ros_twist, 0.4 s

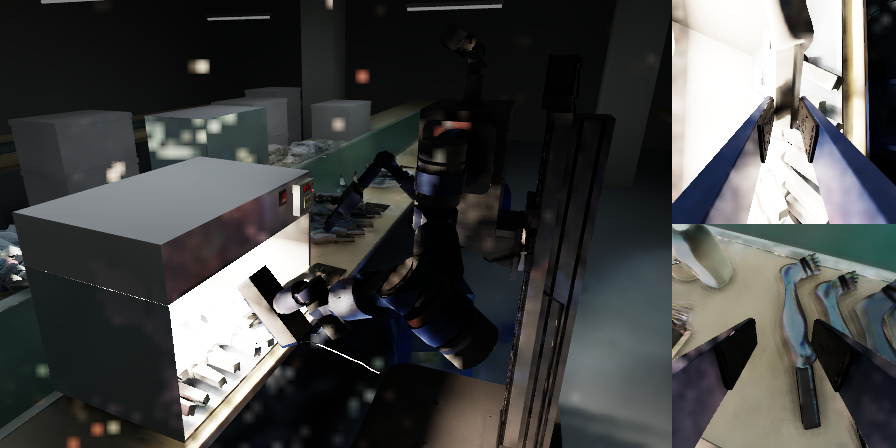R 486 -299 79, 57 22 -79, 33 -94 -2, 51. L 372 385 113, 67 -44 -59, -66 1 -75, 22. Camera -123 1132 653, 35 -87 -34, -93 -38 0

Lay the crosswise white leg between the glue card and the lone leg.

right_twist: {linear: {x: -0.016, y: 0.054, z: 0.020}, angular: {x: 0.04, y: 0.12, z: -0.24}}
right_gripper: {position: 0.050}
left_twist: {linear: {x: -0.024, y: -0.027, z: -0.001}, angular: {x: -0.03, y: 0.10, z: -0.05}}
left_gripper: {position: 0.000}
